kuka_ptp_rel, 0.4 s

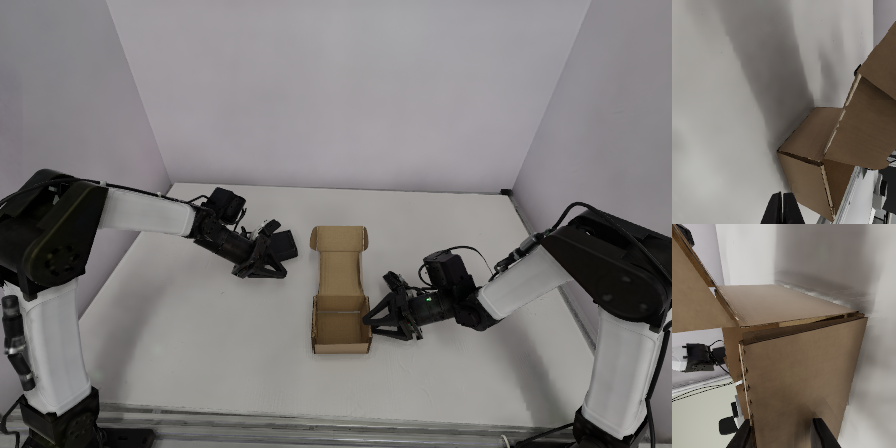R joints 36 109 38 30 -49 57, 236 -72 49, -4 90 -43, 1 -43 -90, 30. L joints -22 112 68 -21 48 -19, 337 127 83, -2 -79 -61, -24 -59 77, 0. Camera -172 1 675, 75 1 -66, 2 -100 1

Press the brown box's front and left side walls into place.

R: GRIP(29.6)
L: PTP_REL {A1 -3.40, A2 -1.87, A3 3.16, A4 -9.60, A5 -6.41, A6 -9.24}
